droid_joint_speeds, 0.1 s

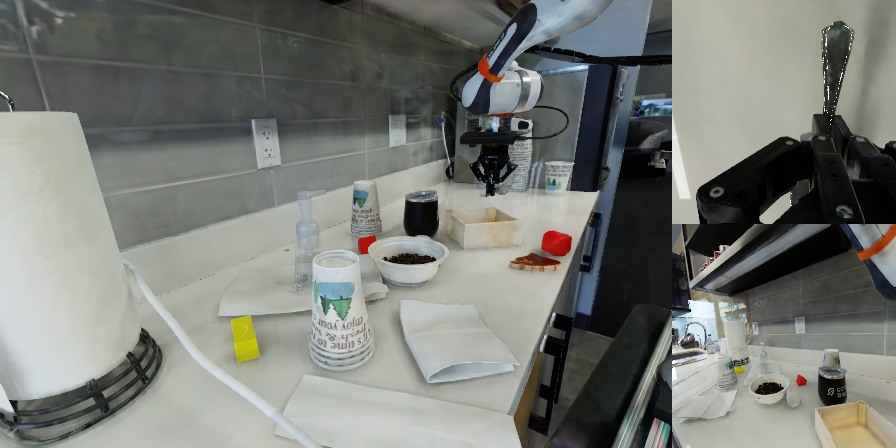R joints -36 25 0 -106 -1 131 46, 515 -381 83, 0 -1 -100, 99 14 0, 8. Camera 44 558 302, 76 -58 -30, -62 -79 -6

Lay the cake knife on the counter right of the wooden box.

[0.00, 0.18, 0.00, -0.04, 0.00, 0.22, 0.00, 1.00]
